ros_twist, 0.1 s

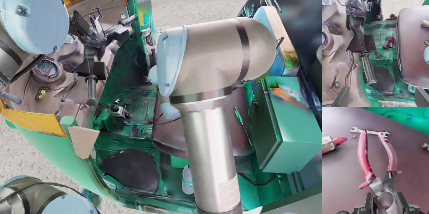R 632 -56 88, 43 -51 -75, -79 -62 -3, 35. L 372 300 537, 50 1 -87, 0 -100 -1, 87. Camera -122 1 840, 67 10 -74, 9 -99 -5

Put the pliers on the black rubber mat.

right_twist: {linear: {x: -0.083, y: 0.154, z: 0.134}, angular: {x: 0.38, y: -0.34, z: 0.51}}
right_gripper: {position: 0.000}
left_twist: {linear: {x: 0.000, y: 0.000, z: 0.000}, angular: {x: 0.00, y: 0.00, z: 0.00}}
left_gripper: {position: 0.087}
